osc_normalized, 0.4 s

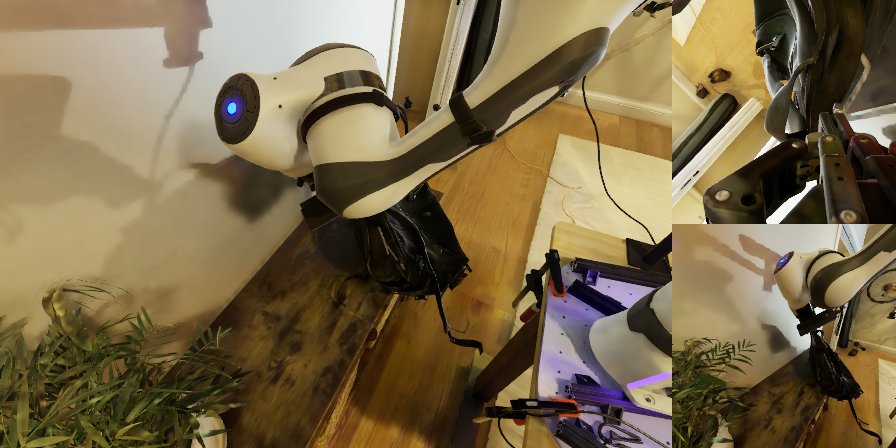R 568 -16 364, -8 -68 -73, 67 51 -54, 6. Camera 369 430 782, 31 -58 -76, -88 -47 0

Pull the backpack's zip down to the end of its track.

[0.147, -0.187, 0.018, 0.302, 0.014, -0.081, 1.00]
